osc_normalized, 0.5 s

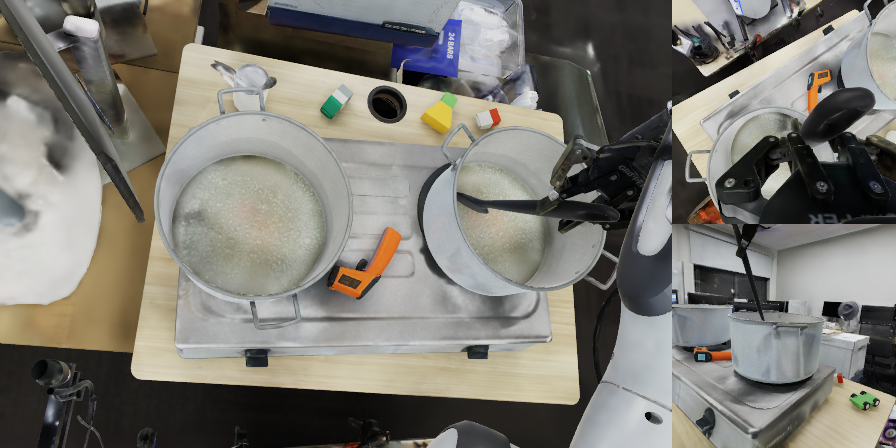R 459 -216 458, -24 30 -93, 59 80 11, 34. Camera 306 200 983, 24 -24 -94, -5 -97 23

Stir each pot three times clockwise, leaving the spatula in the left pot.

[-0.136, -0.284, -0.014, -0.170, 0.090, -0.007, 1.00]
